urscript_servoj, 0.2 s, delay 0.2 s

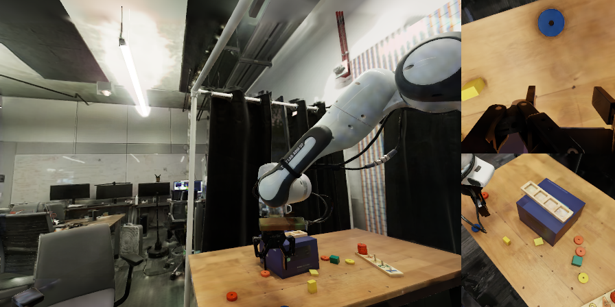R joints -1 -2 15 -135 0 134 38, 487 125 96, 1 1 -100, 42 91 1, 60. Camera -67 520 395, 90 -41 14, -41 -91 -4
servoj([-0.0120, -0.0317, 0.2612, -2.3508, 0.0014, 2.3413, 0.6652])
rq_move(72)

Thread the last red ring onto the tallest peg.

servoj([0.1159, 0.2706, 0.3148, -2.0474, -0.1380, 2.3063, 0.9624])
